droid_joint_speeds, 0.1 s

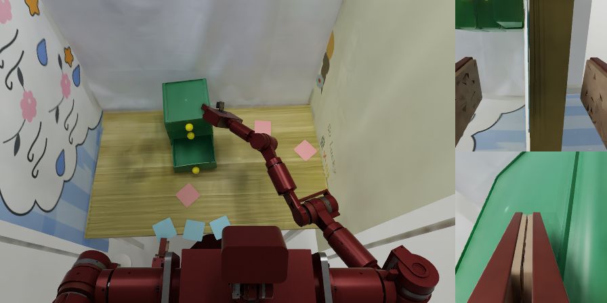R joints 151 -115 -91 -27 40 29 -5, 651 128 232, 66 68 -31, 30 -62 -73, 0. L joints 129 96 -64 -69 -17 -58 119, 166 285 1, 100 -6 -6, -6 0 -100, 50. Camera -1 53 1313, 40 -1 -92, 0 -100 1

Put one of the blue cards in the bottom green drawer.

[0.01, 0.00, 0.00, 0.01, 0.01, -0.01, -0.02, 1.00, -0.14, -0.02, -0.02, 0.21, 0.08, -0.18, -0.09, 0.33]
